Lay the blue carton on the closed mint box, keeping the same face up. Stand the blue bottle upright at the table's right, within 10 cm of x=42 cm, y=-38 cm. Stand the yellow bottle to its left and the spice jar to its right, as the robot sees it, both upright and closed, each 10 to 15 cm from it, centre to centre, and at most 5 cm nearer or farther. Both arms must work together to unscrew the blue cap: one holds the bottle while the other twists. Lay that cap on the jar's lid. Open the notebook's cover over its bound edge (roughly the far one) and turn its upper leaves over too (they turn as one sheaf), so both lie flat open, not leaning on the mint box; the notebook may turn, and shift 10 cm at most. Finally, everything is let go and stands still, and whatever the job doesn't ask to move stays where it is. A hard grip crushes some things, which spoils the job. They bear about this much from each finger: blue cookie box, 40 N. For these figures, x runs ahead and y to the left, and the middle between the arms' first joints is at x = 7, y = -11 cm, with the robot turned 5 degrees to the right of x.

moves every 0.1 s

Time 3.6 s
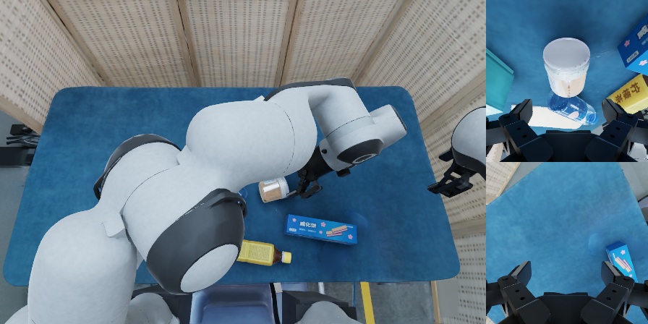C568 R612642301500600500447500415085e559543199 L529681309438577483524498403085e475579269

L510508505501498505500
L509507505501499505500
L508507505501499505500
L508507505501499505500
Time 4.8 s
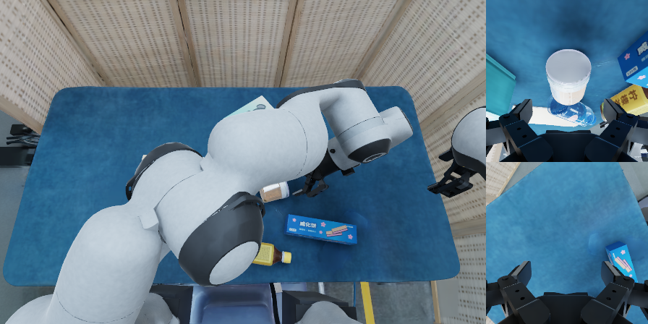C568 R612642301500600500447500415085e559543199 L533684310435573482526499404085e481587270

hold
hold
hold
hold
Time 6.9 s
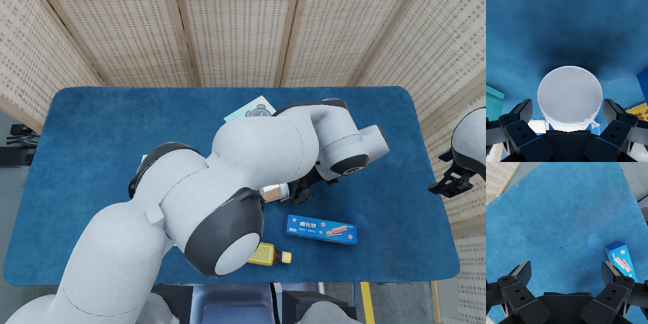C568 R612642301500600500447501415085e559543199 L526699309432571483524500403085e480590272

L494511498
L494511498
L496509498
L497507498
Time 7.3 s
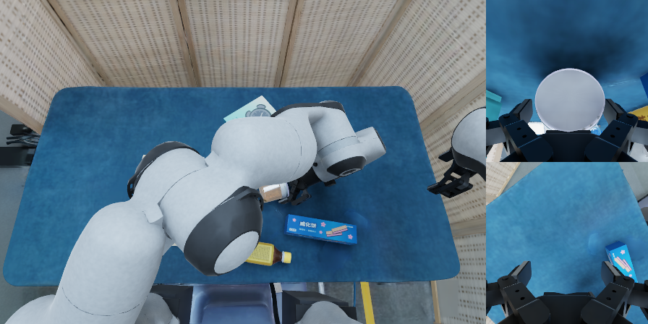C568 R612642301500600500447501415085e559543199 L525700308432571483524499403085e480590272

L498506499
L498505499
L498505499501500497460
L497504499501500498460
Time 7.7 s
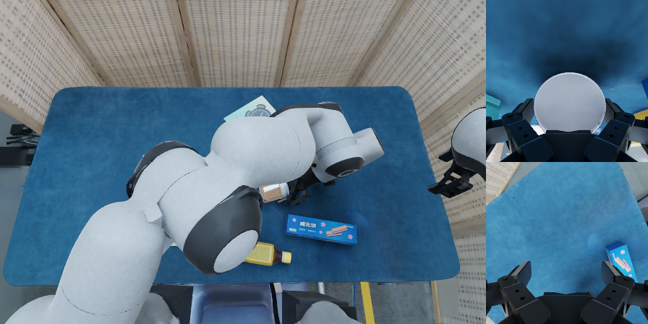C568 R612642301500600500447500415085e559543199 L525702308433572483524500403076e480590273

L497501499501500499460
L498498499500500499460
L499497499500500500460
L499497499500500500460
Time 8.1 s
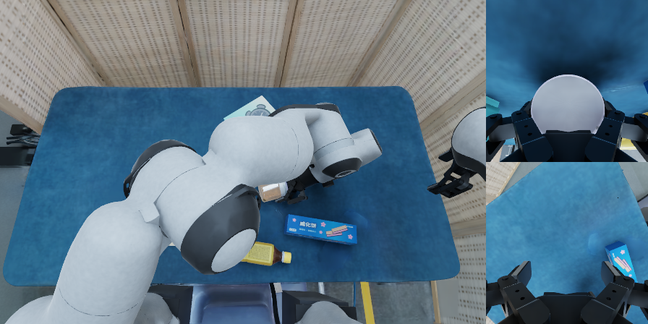C568 R612642301500600500447500415085e559543199 L524703308434573483524500403066e479589273

L500497499500500500460
L501497499
L501497499
L501498499
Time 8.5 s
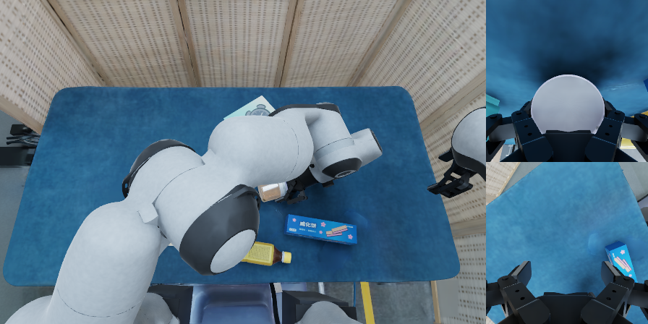C568 R612642301500600500447500415085e559543199 L524702308434573483524500403066e479589273

hold
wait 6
L500493500
L500486500
L503472500500500495490
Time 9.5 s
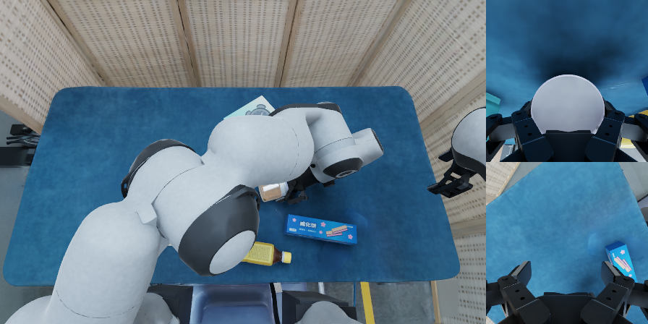C568 R612642301500600500447500415085e559543199 L525701308434574484524500403066e478587272

L504459499500501491490
L506452499501502484490
L507451499501503479490
L508453499501505475490
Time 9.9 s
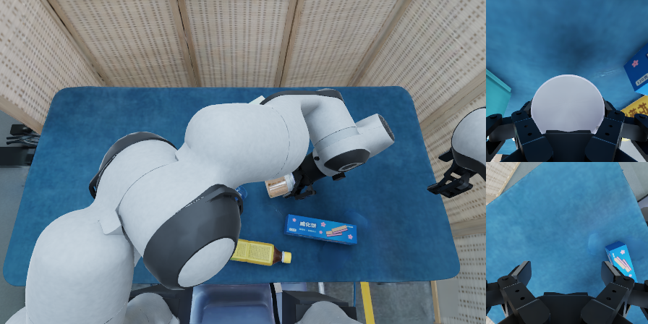C568 R612642301500600500447500415085e559543199 L530688309446583486524499403066e472577269

L509456497501505474490
L512461497501506474490
L515464496502506474490
L520468497502506474490
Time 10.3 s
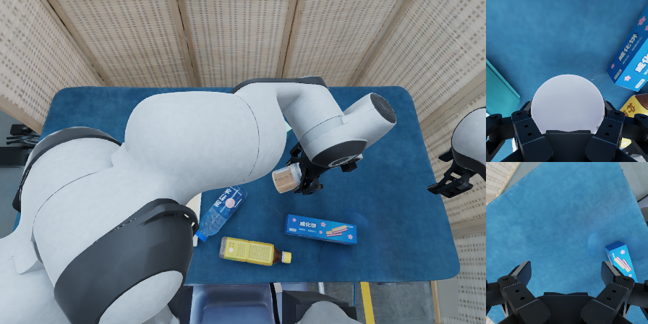C568 R612642301500600500447500415085e559543199 L536677310470595490520496402066e461563262

L524471497502506474490
L528476498502506474490
L531479500502506474490
L535486501503506474490
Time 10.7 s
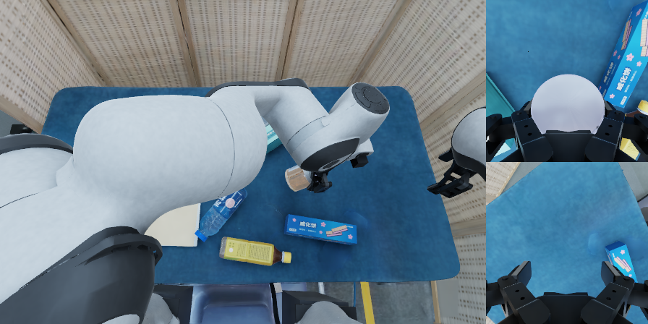C568 R612642301500600500447500415085e559543199 L545670309496600494515495401066e455557256

L537491502503506474490
L539498502503506473490
L539503502502506473490
L538510503502505473490
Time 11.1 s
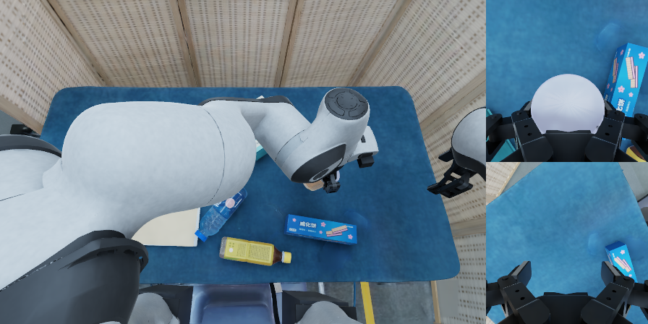C568 R612642301500600500447500415085e559543199 L557669309522597498509495401066e453556256

L538517504502505473490
L537524504502505472490
L536530504502506472490
L533534505501505471490
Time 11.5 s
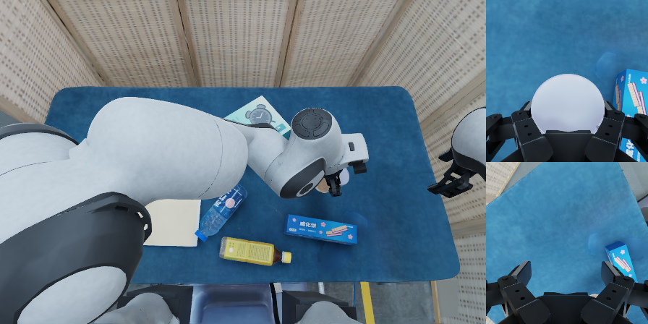C568 R612642301500600500447500415085e559543199 L566675309546589500504498400066e451562264

L530536506501505471490
L526536507501504473490
L523534508501504476490
L519525507501503481490
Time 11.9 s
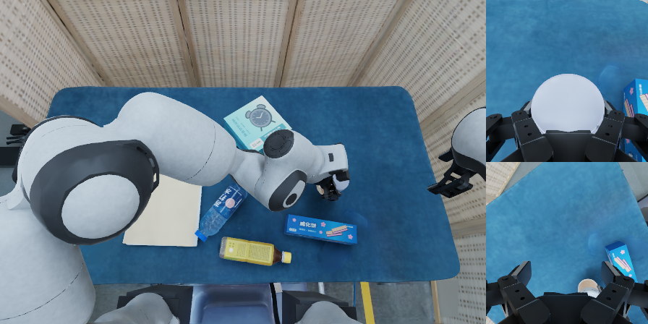C568 R612642301500600500447500415085e559543199 L570685309565576499500499400066e447575279

L516520507501503486490
L514516508501502490490
L513510509502501493490
L512508510502501494490
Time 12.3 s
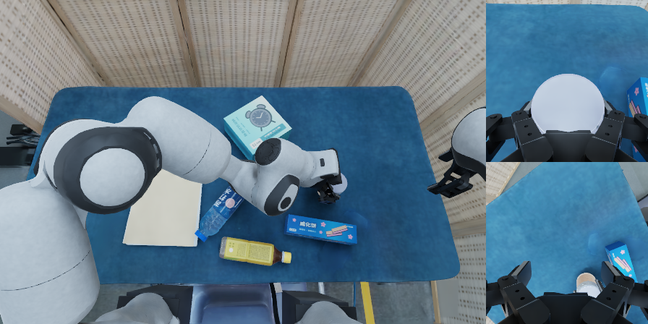C568 R612642301500600500447500415085e559543199 L572690308571571498499498400066e445584286

L510509510502501496490
L509508509502501496490
L508509509502501497490
L508511509502501497490
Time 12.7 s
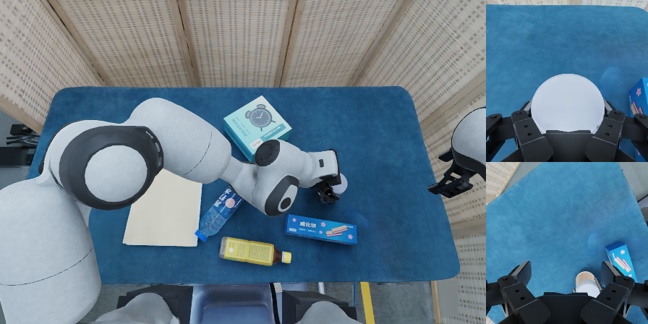C568 R612642301500600500447500415085e559543199 L572691308571570498499498400066e445586287

L508513509502501497490
L507514510502501497490
L507514510503501498490
L506513511503501498490
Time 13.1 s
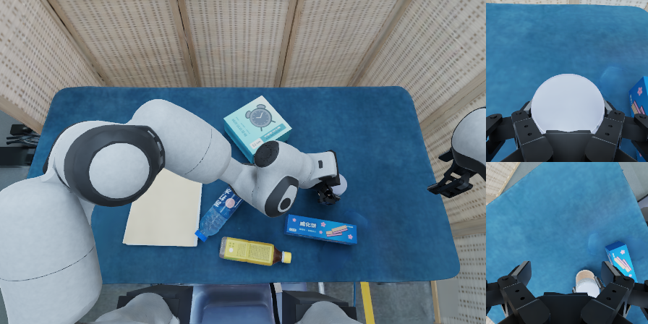C568 R612642301500600500447500415085e559543199 L573693308572569497499497400066e445588288

L506511511503501498490
L506509510503501498490
L506508510503501498490
L506507510503500499490
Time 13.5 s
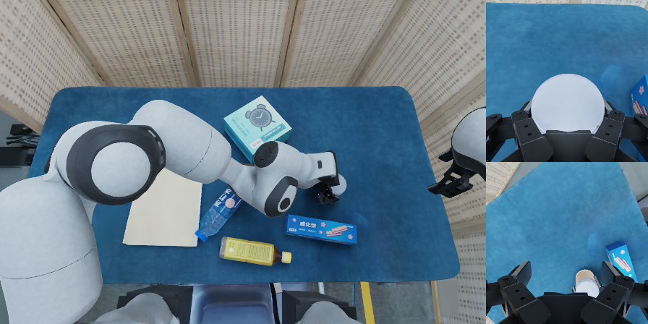C568 R612642301500600500447500415085e559543199 L573694309572569497499497400066e445589288

L506507510503500499490
L506507509
L505506505
L504503502
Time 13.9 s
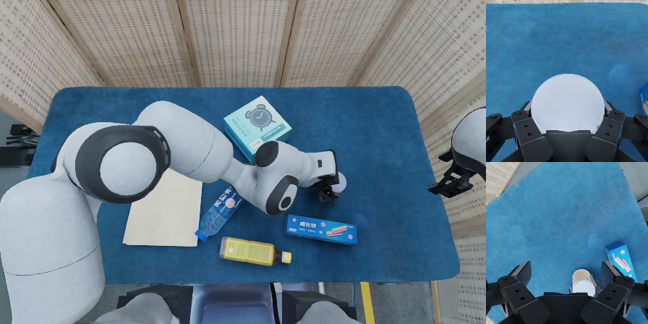C568 R612642301500600500447500415085e559543199 L574696311573569499499500400066e446591289

L502501501
hold
L499498500
L498498500
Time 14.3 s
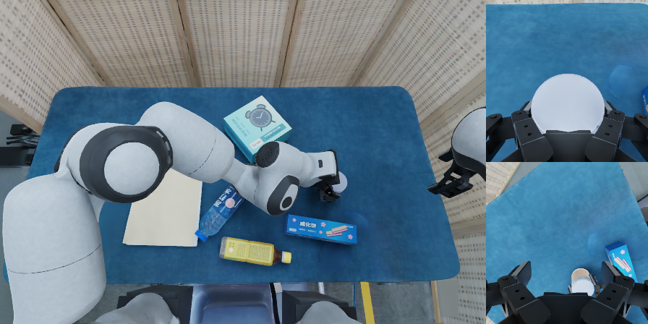C568 R612642301500600500447500415085e559543199 L575696311573568499499500400066e446592289

L498499499
L498499499
L498499499
L498499499
L498499499
L498499499
L498499499
L498499499
L498499499
L498499499
L498499499
L498499499
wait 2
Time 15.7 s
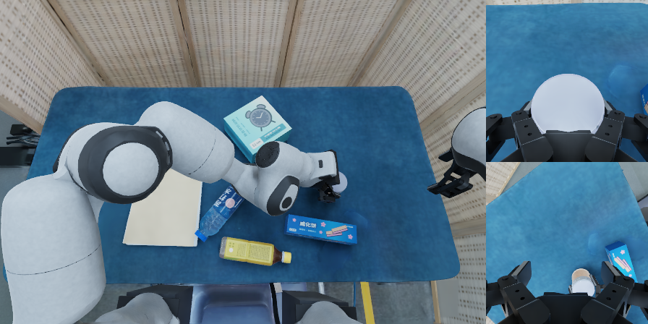C568 R612642301500600500447500415085e559543199 L574695311573568499498500400066e446591289

hold
hold
hold
hold
hold
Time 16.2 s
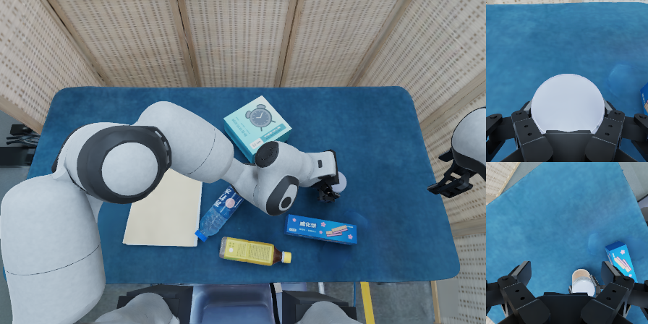C568 R612642301500600500447500415085e559543199 L574695311573569499498500400066e446591289

L501500500499500500518
L500499500499500500518
L500499500499500500518
L499499499499500500511
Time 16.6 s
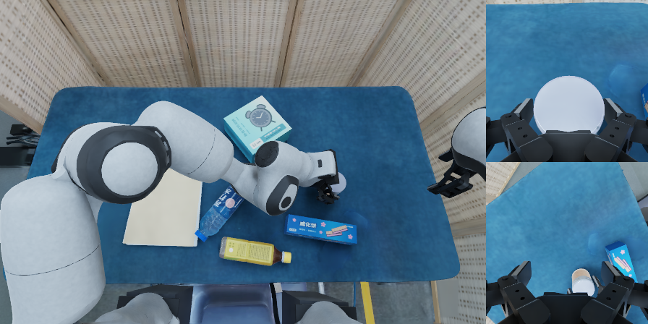C568 R612642301500600500447500415085e559543199 L574695311573569499499500400083e446591289

L497495499
L494492498
L487483498
L481475498
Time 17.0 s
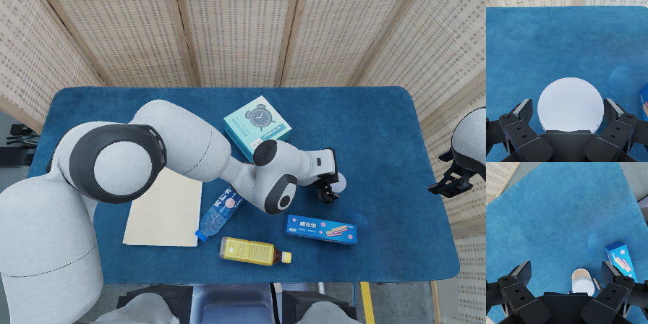C568 R612642301500600500447500415085e559543199 L573692312573568500500500400084e444589288

L475469498
L471466497
L471467494500502503500
L472468490500502505500
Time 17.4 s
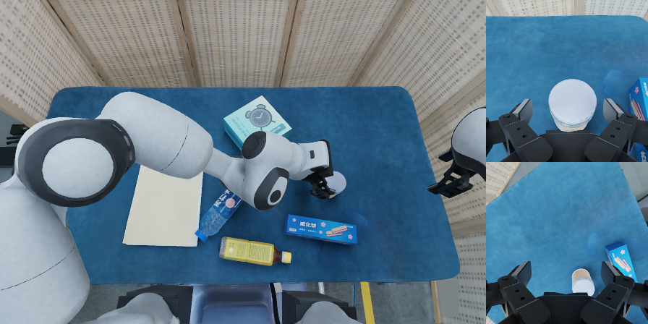C568 R612642301500600500447500415085e559543199 L566682312574567500500500400084e436582285

L478474481500503511500
L483479473501504516500
L488485466502504522500
L491488462503504525500
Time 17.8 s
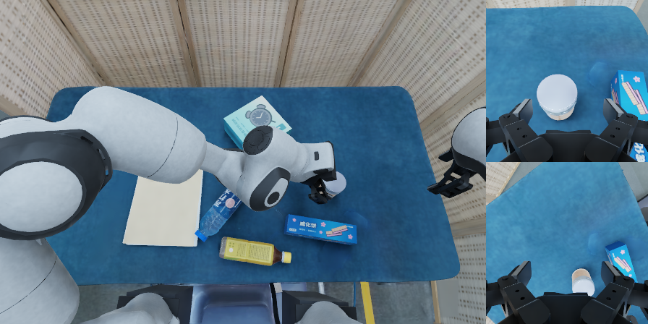C568 R612642301500600500447500415085e559543199 L562677305565576496495499400084e436570276

L492491460504504527500
L492493462505503528500
L491496465506503528500
L491497468506502528500
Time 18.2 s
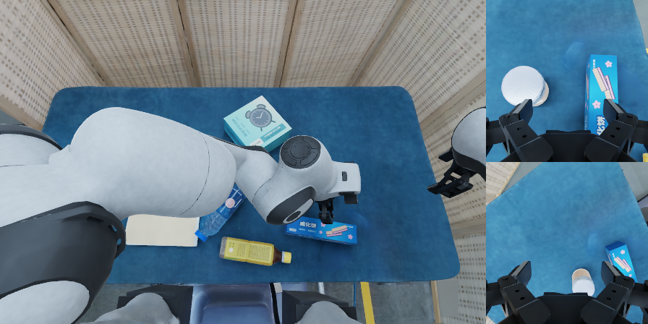C568 R612642301500600500447500415085e559543199 L560677291542591495490499400084e448557259

L493498471505503526500
L496499475505503523500
L498501483504503518500
L499505487503502516500
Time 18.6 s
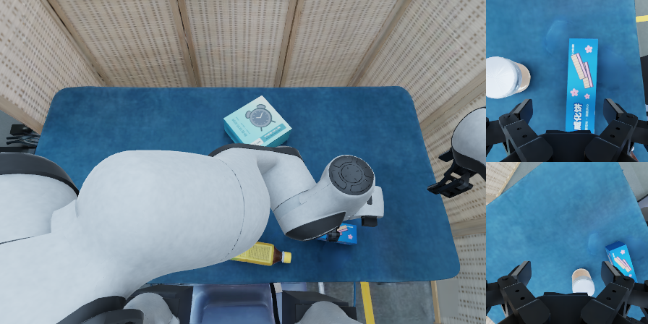C568 R612642301500600500447500415085e559543199 L558677282520598498488501401084e455552248

L499508491501502513500
L500509493501502512500
L502508494500502510500
L504508494500503509500
